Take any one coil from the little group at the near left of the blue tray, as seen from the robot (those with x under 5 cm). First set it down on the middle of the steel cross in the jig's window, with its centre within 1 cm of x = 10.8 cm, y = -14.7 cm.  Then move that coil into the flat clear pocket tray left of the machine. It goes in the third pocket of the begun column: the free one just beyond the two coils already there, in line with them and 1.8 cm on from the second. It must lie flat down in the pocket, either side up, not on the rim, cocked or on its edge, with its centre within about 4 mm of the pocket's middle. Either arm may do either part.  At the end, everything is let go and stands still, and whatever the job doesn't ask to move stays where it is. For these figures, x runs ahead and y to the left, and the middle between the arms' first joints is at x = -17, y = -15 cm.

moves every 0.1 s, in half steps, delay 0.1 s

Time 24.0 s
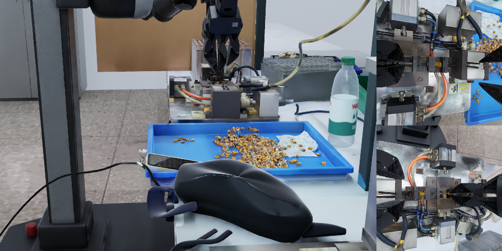C516 R522561595497587549600500507035e475492498 L523574629503590456400500492000e467528709

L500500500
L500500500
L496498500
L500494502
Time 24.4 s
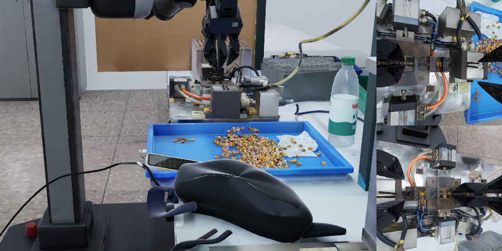C516 R522561595497587549600500507035e475492498 L523572630504590456400500492000e468527710

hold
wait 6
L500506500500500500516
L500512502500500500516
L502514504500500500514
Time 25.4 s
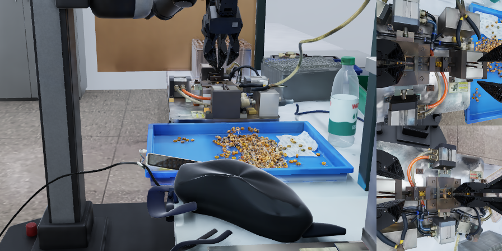C516 R522561595497587549600500507035e475492498 L523572630504590456400500492006e467527710

L502512504500498500506
L502512504
L500510502
L500510502
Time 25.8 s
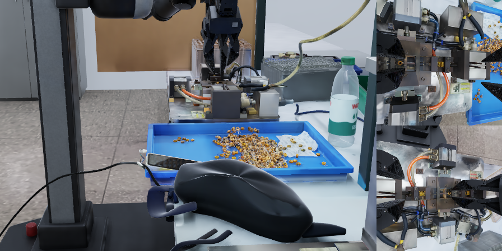C516 R522561595497587549600500507035e475492498 L523574630504590456400500492015e466528710

L502510502
L502510502
L502508502
L502508502
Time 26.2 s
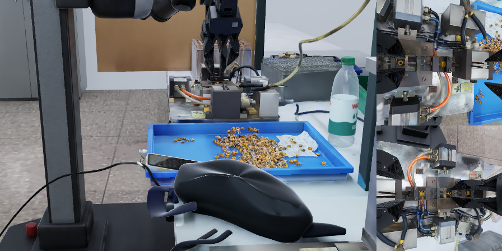C516 R522561595497587549600500507035e475492498 L523576631504590456400500492015e464528710

L502508502
L502508502
L502508502
L502508502
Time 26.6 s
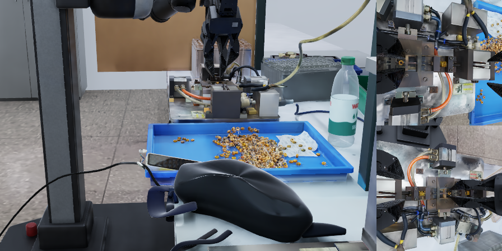C516 R522561595497587549600500507035e475492498 L523577631504590456400500492015e463528710

L502508502
L502508502
L502506500
hold
